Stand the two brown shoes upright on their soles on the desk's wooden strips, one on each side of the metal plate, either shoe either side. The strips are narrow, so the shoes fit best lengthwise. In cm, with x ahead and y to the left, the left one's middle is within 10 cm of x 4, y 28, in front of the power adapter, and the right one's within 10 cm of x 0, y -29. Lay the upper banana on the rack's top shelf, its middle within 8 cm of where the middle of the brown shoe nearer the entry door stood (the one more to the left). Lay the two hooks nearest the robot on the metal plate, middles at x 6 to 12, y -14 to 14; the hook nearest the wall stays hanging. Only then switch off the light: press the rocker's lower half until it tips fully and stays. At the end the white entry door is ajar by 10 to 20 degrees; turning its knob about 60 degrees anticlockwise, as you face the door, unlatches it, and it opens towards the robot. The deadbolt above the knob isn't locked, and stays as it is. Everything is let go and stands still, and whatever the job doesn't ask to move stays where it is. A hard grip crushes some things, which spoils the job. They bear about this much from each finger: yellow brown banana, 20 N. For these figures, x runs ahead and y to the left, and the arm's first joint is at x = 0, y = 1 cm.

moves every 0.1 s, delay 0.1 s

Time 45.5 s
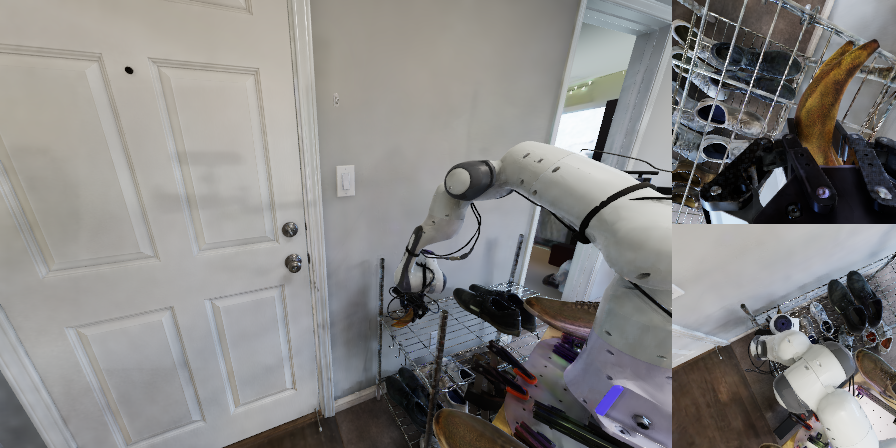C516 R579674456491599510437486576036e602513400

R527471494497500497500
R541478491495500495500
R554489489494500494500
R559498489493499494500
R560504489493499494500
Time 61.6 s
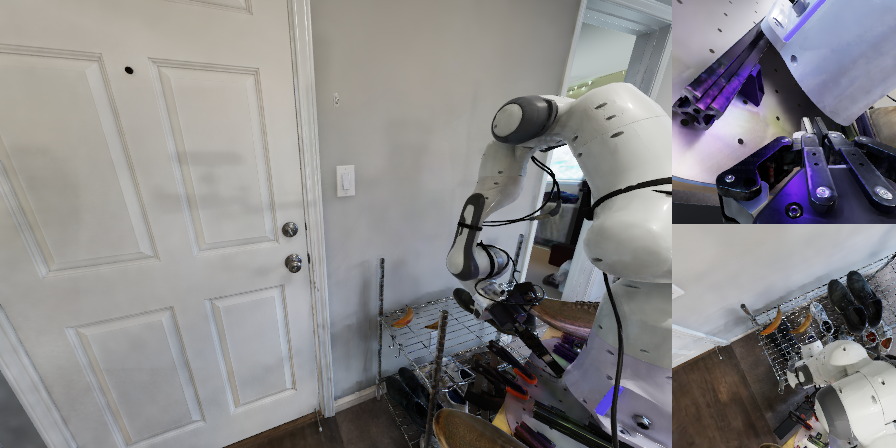C516 R627622345518536408437433462006e624480388

R500499502
R500499502
R500499502
R500499502
hold
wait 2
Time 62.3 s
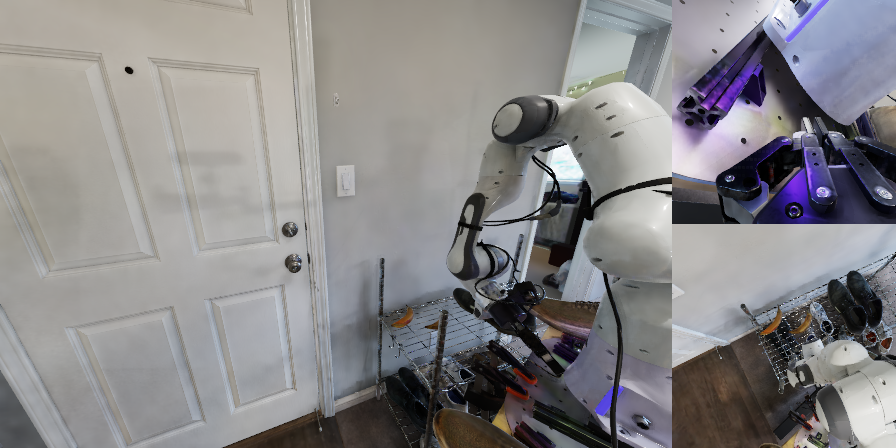C516 R627622345518536408437433461006e625480388

hold
hold
hold
R500497499500500499514
R500496499500500499512
R500496499500500499511
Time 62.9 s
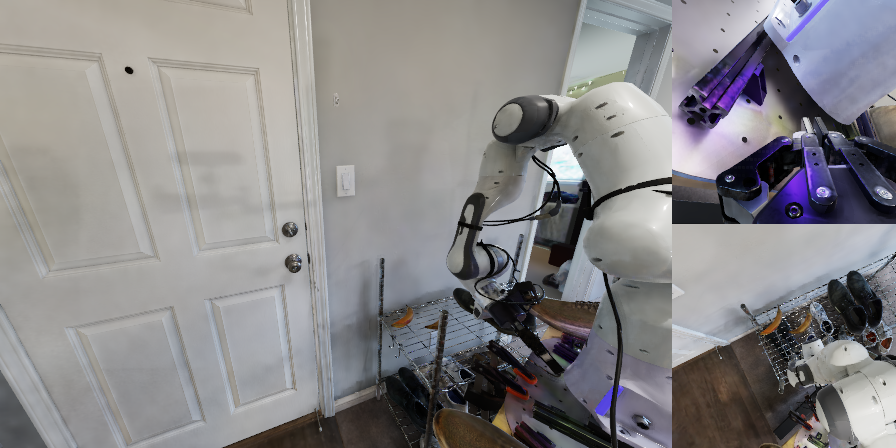C516 R627622345518536408437433461014e625480388

R500496498
R499492509
R499489520
R492486539501507497500
R486486555503513494500
